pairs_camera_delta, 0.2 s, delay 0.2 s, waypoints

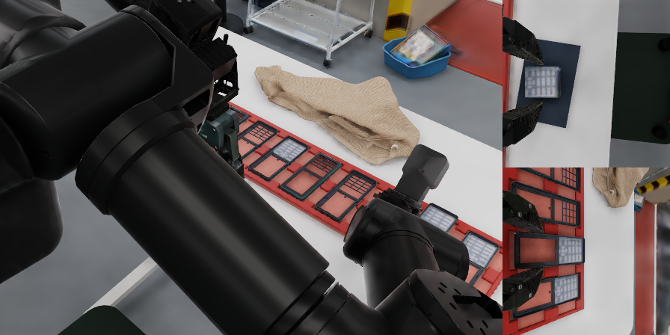R 278 121 960, 46 17 87, 76 44 -49, 54. L -67 30 1059, 0 74 67, -79 -41 46, 59. Camera 763, 0 -74 -67

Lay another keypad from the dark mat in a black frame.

R: position x=-1 y=+2 z=+2 rotation rx=-0.1 ry=-0.4 rz=-0.4 grip=-14 | L: position x=+0 y=+1 z=+0 rotation rx=-0.1 ry=-0.1 rz=+0.0 grip=-18
